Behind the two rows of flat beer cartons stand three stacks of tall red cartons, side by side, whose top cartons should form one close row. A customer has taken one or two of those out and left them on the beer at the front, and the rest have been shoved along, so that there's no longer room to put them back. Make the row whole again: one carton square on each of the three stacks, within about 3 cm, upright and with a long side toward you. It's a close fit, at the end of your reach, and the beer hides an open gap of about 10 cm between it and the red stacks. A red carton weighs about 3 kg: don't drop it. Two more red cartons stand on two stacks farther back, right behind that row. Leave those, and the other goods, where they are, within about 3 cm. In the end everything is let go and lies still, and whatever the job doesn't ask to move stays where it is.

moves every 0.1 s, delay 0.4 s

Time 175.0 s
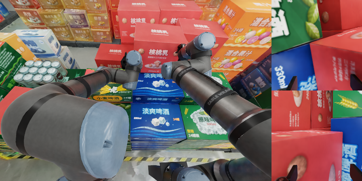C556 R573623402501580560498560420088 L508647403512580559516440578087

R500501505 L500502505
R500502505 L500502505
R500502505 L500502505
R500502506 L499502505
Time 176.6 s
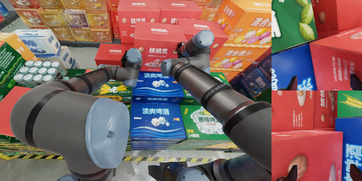C556 R573623406501580560498560420088 L508647407512580559516440578087

R500502505 L500503505
R500502505 L500503505
R500502505 L500502505
R500502505 L500502505
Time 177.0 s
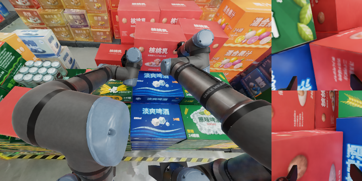C556 R573623407501580560498560420088 L508647408512580559516440578087

R500502505 L499502505
R500502505 L499502505
R500502505 L499502505
R500502505 L499502506
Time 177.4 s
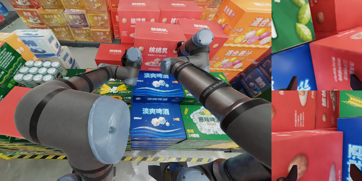C556 R573623408501580560498560420088 L508647409512580559516440578087

R500502505 L500502506
R500502505 L500502506
R500502505 L500503505
R500502505 L500503505
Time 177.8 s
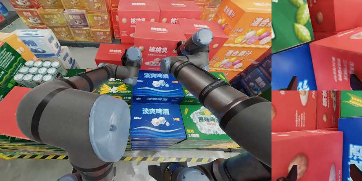C556 R573623409501580560498560420088 L508647410512580559516440578087

R500502505 L500503505
R500502505 L500502505
R500502505 L500502505
R500502505 L500502505
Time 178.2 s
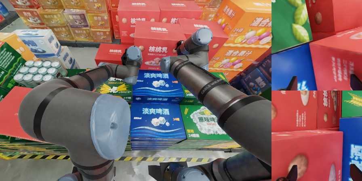C556 R573623410501580560498560420088 L508647411512580559516440578087

R500502504 L500502504
R500502503 L499502503
R500502502 L499502502
R500502502 L499502501
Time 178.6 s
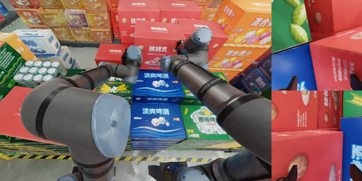C556 R573623411501580560498560420088 L508647412512580559516440578087

R500502501 L499503501
R500502501 L499503501
R500502501 L500502501
R500502501 L500502501
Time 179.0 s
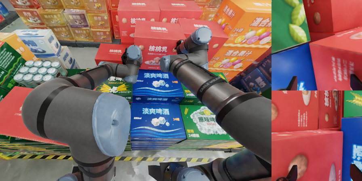C556 R573623412501580560498560420088 L508647413512580559516440578087

L500502501
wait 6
R500501501 L500500501
R500501502 L500500502
R500501503 L500500503
R500501504 L500500504
R500501505 L500501504
R500501505 L500500504
R500501505 L500500504
R500501505 L500500504
R500501505 L500500505
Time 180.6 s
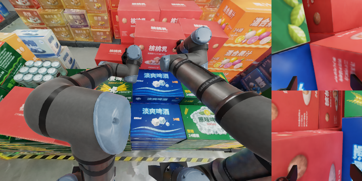C556 R573623412501580560498560420088 L508647414512580559516440578087

R500502505 L500500505
R500502505 L500500505
R500502505 L500500504
R500502505 L500501504
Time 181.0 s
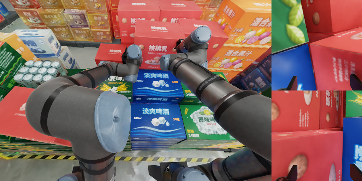C556 R573623413501580560498560420088 L508647414512580559516440578087

R500501505 L500501504
R500501505 L500501504
R500501504 L500500504
R500501504 L500500504
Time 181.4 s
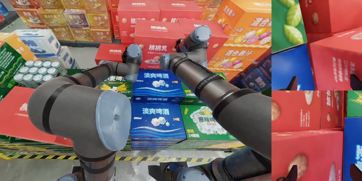C556 R573623415501580560498560420088 L508647416512580559516440578087

R500502504 L500500505
R500502505 L500500505
R500502505 L500500505
R500501505 L500500504
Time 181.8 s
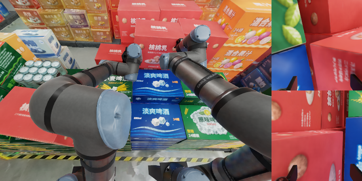C556 R573623416501580560498560420088 L508647417512580559516440578087

R500501505 L500500504
R500501505 L500500504
R500501505 L500500504
R500501505 L500500505
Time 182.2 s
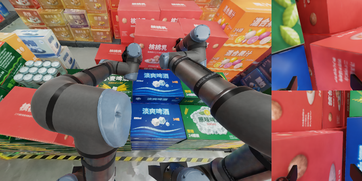C556 R573623417501580560498560420088 L508647418512580559516440578087

R500502505 L500500505
R500502505 L500501505
R500502505 L500501504
R500502505 L500501504
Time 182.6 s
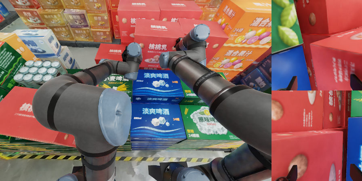C556 R573623418501580560498560420088 L508647419512580559516440578087

R500502505 L500501504
R500502504 L500500504
R500501504 L500500504
R500501504 L500500504
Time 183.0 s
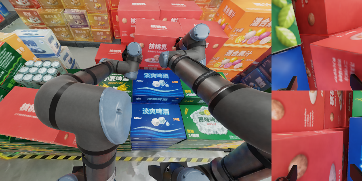C556 R573623419501580560498560420088 L508647420512580559516440578087

R500501505 L500500504
R500501505 L500500505
R500502505 L500500505
R500502505 L500500505
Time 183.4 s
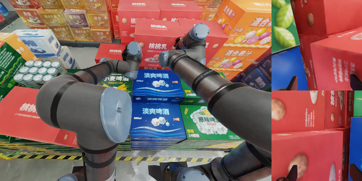C556 R573623420501580560498560420088 L508647421512580559516440578087

R500502505 L500500505
R500502505 L500500504
R500502505 L500500504
R500501505 L500500504
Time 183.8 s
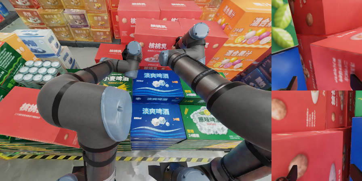C556 R573623421501580560498560420088 L508647422512580559516440578087

R500501505 L500500504
R500502505 L500500504
R500502505 L500500504
R500502504 L500501504
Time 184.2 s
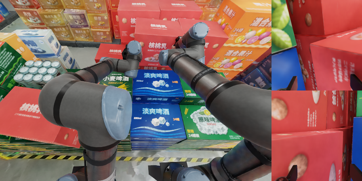C556 R573623422501580560498560420088 L508647423512580559516440578087

R500502504 L500501505
R500502503 L500501504
R500501502 L500501502
R500501502
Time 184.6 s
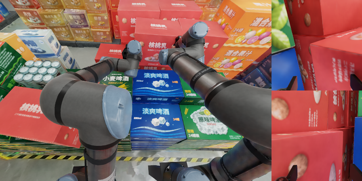C556 R573623423501580560498560420088 L508647424512580559516440578087

hold
hold
hold
hold
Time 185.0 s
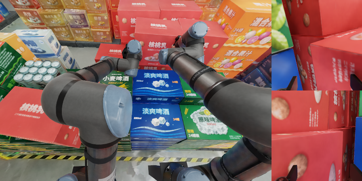C556 R573623424501580560498560420088 L508647425512580559516440578087

R500501502 L501499501
R500501503 L501499502
R500501504 L501499503
R500501504 L501499504
R500501505 L500500504
R500501505 L500500505
R500501505 L500500505
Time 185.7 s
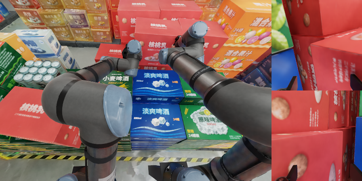C556 R573623424501580560498560420088 L508647425512580559516440578087

R500502505 L500500505
R500502505 L500500505
R500502505 L500501505
R500502505 L500501505
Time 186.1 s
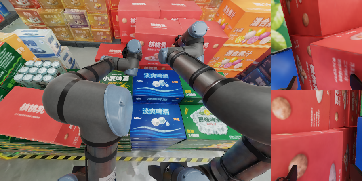C556 R573623425501580560498560420088 L508647426512580559516440578087

R500502505 L499501505
R500501505 L499501504
R500501504 L499501504
R501501504 L499501504
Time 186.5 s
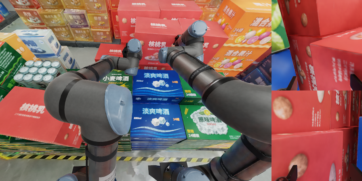C556 R573623426501580560498560420088 L508647427512580559516440578087

R501502504 L499501505
R501502505 L499501505
R500502505 L499501505
R500502505 L500501505
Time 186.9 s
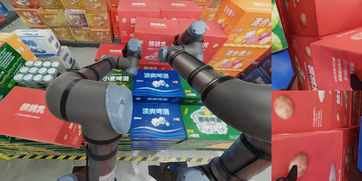C556 R573623427501580560498560420088 L508647428512580559516440578087

R500502505 L500501505
R500502505 L500501505
R500502505 L499501504
R500501505 L499501504
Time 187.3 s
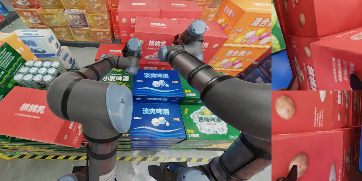C556 R573622428501580560498560420088 L508647429512580559516440578087

R501502505 L499501504
R500502505 L499501505
R500502505 L500500505
R500502505 L500500505
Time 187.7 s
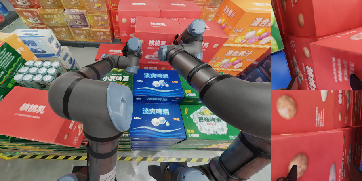C556 R573622429501580560498560420088 L509647430512580559516440578087

R500502505 L500500505
R500501505 L500500505
R500501505 L499500505
R500501505 L499500505
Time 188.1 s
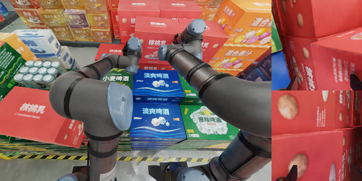C556 R573623430501580560498560420088 L508647431512580559516440578087

R500501505 L499500505
R500501505 L499501505
R501501505 L499501504
R501501504 L499501504
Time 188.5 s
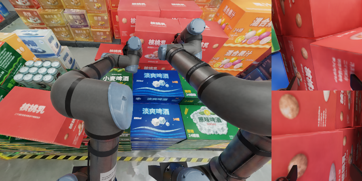C556 R573623431501580560498560420088 L509647432512580559516440578087

R501501504 L499501504
R500501505 L499501505
R500501505 L500501505
R500501505 L500501505
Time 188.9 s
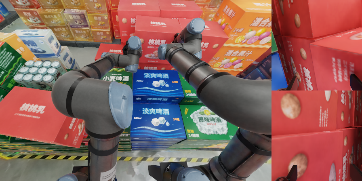C556 R573623432501580560498560420088 L509647433512580559516440578087

R500502505 L500501505
R500502505 L499501505
R500501505 L499501505
R500501505 L499500505
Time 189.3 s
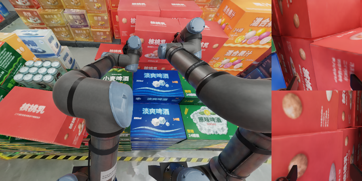C556 R573622433501580560498560420088 L509647434512580559516440578087

R500501505 L499500505
R500501504 L499501504
R501501504 L499501503
R501501503 L499501502
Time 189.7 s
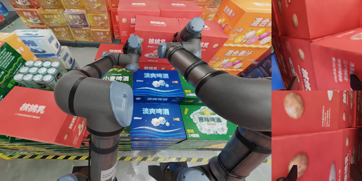C556 R573622434501580560498560420088 L509647436512580559516440578087

R501501502
R500502501
hold
hold
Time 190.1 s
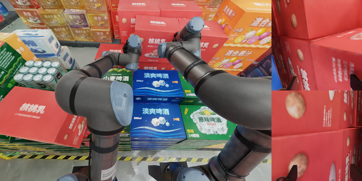C556 R573622435501580560498560420088 L509647436512580559516440578087

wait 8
R500499493 L500498494
R500497486 L499496487
R499494477 L498492475
R497489471 L497485466
R492488465500499500500 L490481457500503501500
R487488461500498501500 L483478451500506502500
R479490459499497501500 L469475449499511504500
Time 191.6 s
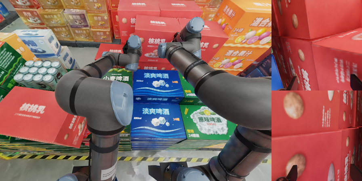C556 R574623434501580559498559420088 L508648436512580559516440579087

R472491457498496501500 L457474449498515505500
R462493457496494502500 L445472449497519506500
R454495456495493502500 L435472450497522507500
R446497457494492503500 L429472450497524508500
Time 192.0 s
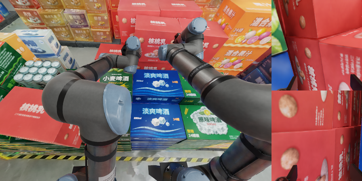C556 R572620427501581559499559419088 L506644426512580558518441578087

R440499457494491503500 L425471449498525508500
R436500458493491503500 L424472448499526508500
R434501458493490503500 L423472447500526508500
R433501458493490503500 L424473446501526508500
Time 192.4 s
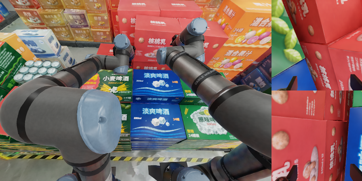C556 R564619417497582557502557418088 L494638415516583554532444576087

R432501458493490503500 L424473446501525508500
R432501458493490503500 L425474445502525508500
R432501458492490503500 L425475444502525508500
R432501458492490503500 L425476443503525507500
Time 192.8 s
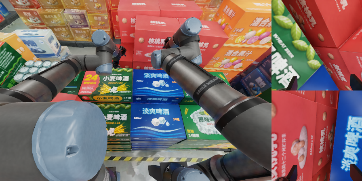C556 R549618407491585552507553415088 L475632403522585549551448568087

R432502458492490503500 L425477442504524507500
R432502458493490503500 L426478441504524507500
R432502458493490503500 L426479441505524507500
R432501458493490503500 L427481440505524508500
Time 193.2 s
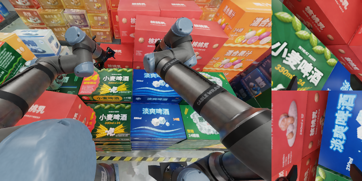C556 R533619397485588546513548413088 L457626390526586544568451555087

R432501458493490503500 L427482440506523508500
R432501458492490503500 L427483439506523508500
R432501458492490503500 L427484439506523508500
R432501458492490503500 L427486438506523508500
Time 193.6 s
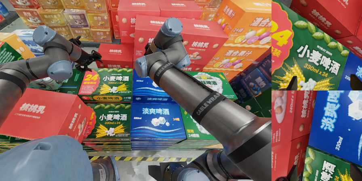C556 R516619387479590539519543412088 L438621376529586541580454539087

R432500459493490503500 L427487438506523508500
R432500459493490503500 L427488438506523508500
R432500458493490503500 L427489438507523508500
R432500458493490503500 L427491438507523508500
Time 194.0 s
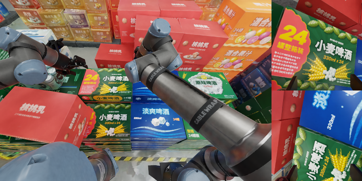C556 R500620377474591531525537411088 L420617362531586539589459520087

R432501458492490503500 L427492438507523508500
R432501458492490503500 L427494438506524508500
R432501459492490503500 L426495438506524508500
R432501459492490503500 L426498438506524508500
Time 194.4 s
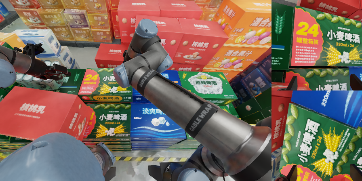C556 R484620367469592523532533411088 L402614347533587537593464501087

R432502459493490503500 L426500438506524508500
R432502458493490503500 L425502438505524508500
R432502458493490503500 L425504438505524508500
R432501458492490503500 L425506438505524508500
